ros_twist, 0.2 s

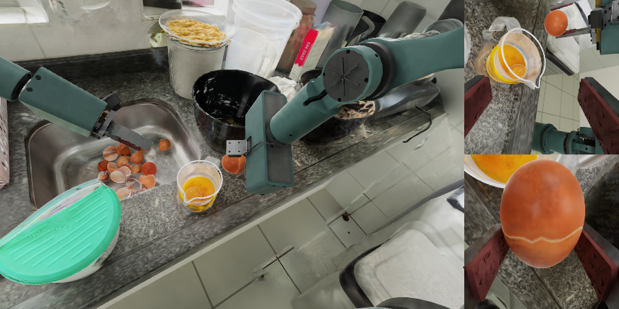R 512 -212 134, 33 3 -94, 89 -36 30, 42. L 573 -28 185, -37 -76 -53, -66 -19 73, 56. Base. Head -26 54. Camera 301 -23 493, 51 -38 -77, -41 -90 18

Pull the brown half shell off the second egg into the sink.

right_twist: {linear: {x: 0.004, y: 0.179, z: 0.024}, angular: {x: 0.05, y: -0.40, z: -0.78}}
right_gripper: {position: 0.041}
left_twist: {linear: {x: -0.054, y: -0.171, z: -0.079}, angular: {x: -0.55, y: 0.31, z: -0.16}}
left_gripper: {position: 0.056}
cmd_vel: {linear: {x: 0.000, y: 0.000}, angular: {z: 0.00}}
head: {pan: 0.00, tilt: 0.00}
